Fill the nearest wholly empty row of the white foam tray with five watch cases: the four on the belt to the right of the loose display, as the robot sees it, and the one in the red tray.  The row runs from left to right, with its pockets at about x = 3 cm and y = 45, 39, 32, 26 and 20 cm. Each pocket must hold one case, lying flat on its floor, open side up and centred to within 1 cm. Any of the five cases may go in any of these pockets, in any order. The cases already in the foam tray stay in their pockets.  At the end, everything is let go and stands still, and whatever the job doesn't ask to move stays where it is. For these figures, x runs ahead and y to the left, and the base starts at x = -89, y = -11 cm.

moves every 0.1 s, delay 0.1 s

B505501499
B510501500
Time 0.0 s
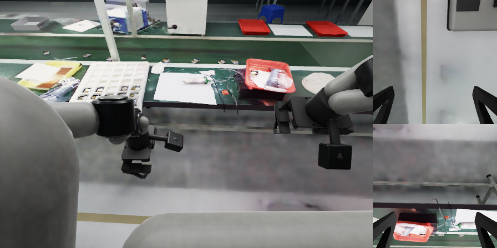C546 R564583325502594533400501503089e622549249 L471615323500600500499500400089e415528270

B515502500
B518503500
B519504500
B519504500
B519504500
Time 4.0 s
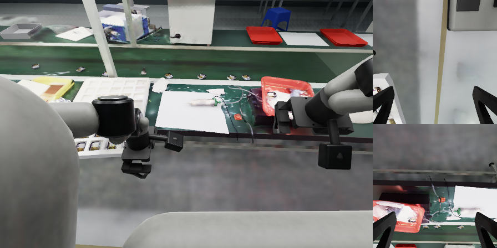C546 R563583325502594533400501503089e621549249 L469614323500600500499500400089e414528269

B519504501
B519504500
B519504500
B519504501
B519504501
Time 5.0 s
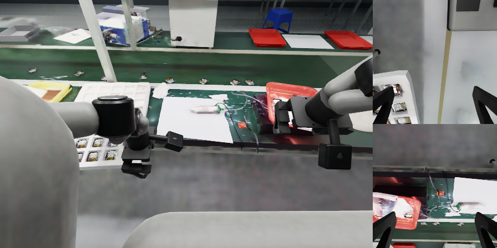C546 R562582322502594533400501505089e618549245 L468614321500600500497500400089e411528269

B519504500
B519504501
B519504501
B519504500
B519503500
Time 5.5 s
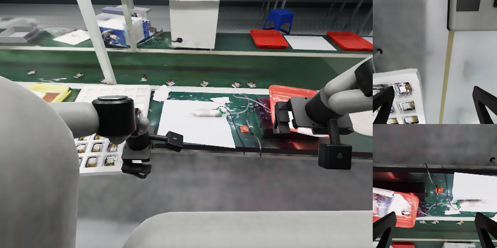C546 R563584324501594533400501503089e621550249 L469616322500600500500500400089e414529268

B519503500
B519503500
B519504501
B519504501
B519504500
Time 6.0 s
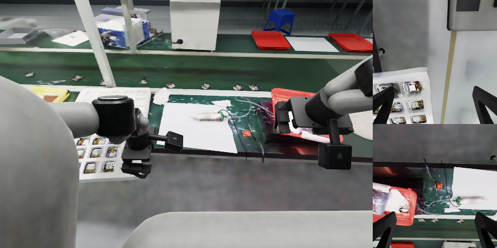C546 R564584324502594533400501503089e622551248 L470616322500600500499500400089e415530268

B519504500
B519504500
B519504501
B519504501
B518504500
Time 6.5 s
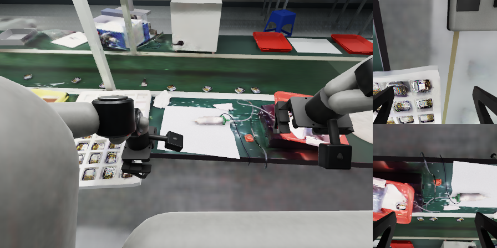C546 R563582326502594533400501503089e621548250 L470614323500600500499500400089e414527270

B518504500
B518504501
B519504501
B519504500
B519504500
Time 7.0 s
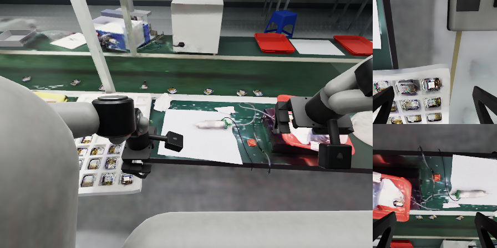C546 R564583326501594533400501503089e622549250 L470615323500600500499500400089e415528269

B519504501
B519504501
B519504500
B519504500
B519504500
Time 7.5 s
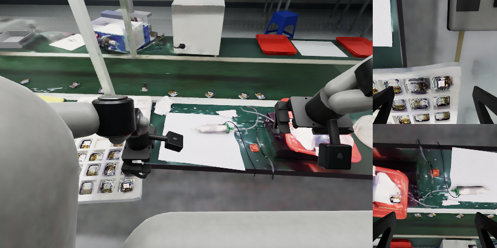C546 R564583324502594533400501504089e622550248 L471615322500600500499500400089e415528269

B519504500
B519504501
B519504501
B519503500
B519503500
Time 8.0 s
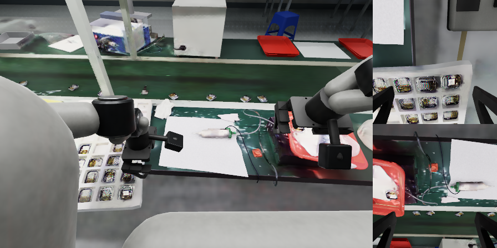C546 R566581321502594533400501505089e622547244 L472613321500600500497500400089e415526269

B519503501
B519504501
B519504500
B518504500
B518504501
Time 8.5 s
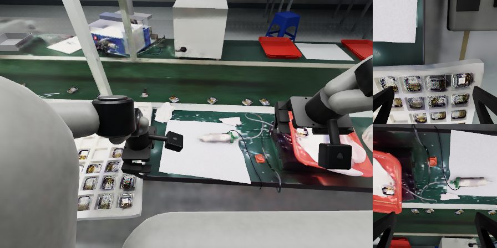C546 R566584325502594533400501504089e623550248 L472615323500600500498500400089e416529270

B518504501
B519504500
B519504500
B519504500
B519504501
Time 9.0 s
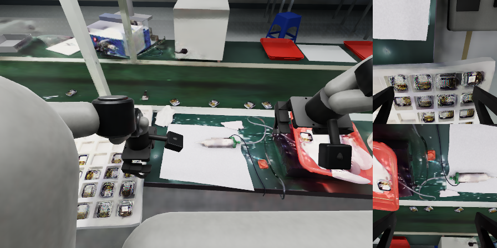C546 R562583318502594533400501504089e619550242 L468615317500600500499500400089e412528263

B519504501
B519504500
B519504500
B519504501
B519504501
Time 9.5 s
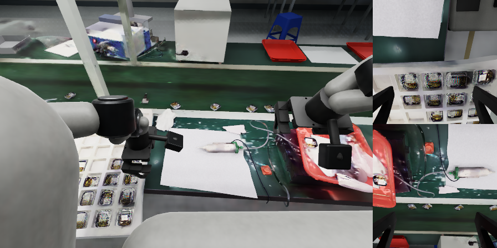C546 R564582325501594533400501502089e623549250 L471614322500600500500500400089e416528268

B519504500
B519504500
B519504500
B519504501
B519504501
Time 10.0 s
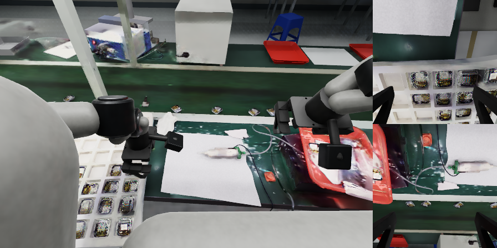C546 R565583324502594533400501504089e622550247 L471615323500600500498500400089e415528270

B518504500
B518503500
B518503501
B519503501
B519504500
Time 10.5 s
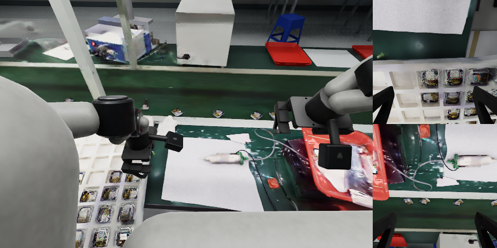C546 R564584323502594533400501504089e621550247 L470615322500600500498500400089e414529269

B519504500
B519504501
B519504501
B519504500
B519504500
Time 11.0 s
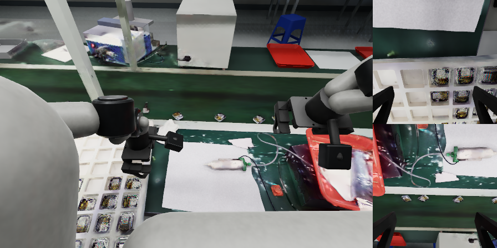C546 R560585323502594533400501504089e617552247 L466617321500600500499500400089e410530268

B519504501
B519504500
B519504500
B519504501
B519504500
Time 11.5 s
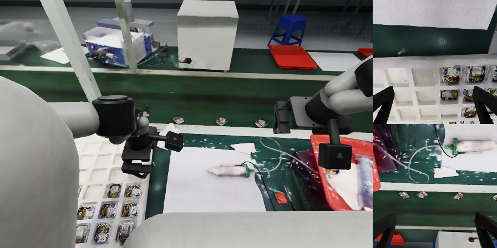C547 R562586324502594533400501504089e620552248 L468618323500600500499500400089e413531270

B519504500
B519504501
B519504501
B518504500
B518504500
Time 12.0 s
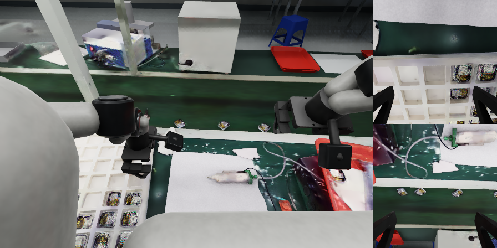C546 R560582323502594533400501504089e617549247 L467614322500600500498500400089e411527269

B518504501
B519504501
B519504500
B519503500
B519503501
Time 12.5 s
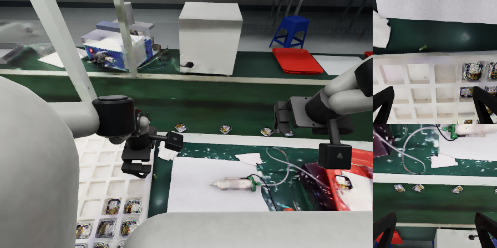C546 R564582329502594533400501503089e621548253 L470614327500600500499500400089e414527273

B519503501
B519504500
B519504500
B519504501
B519504500
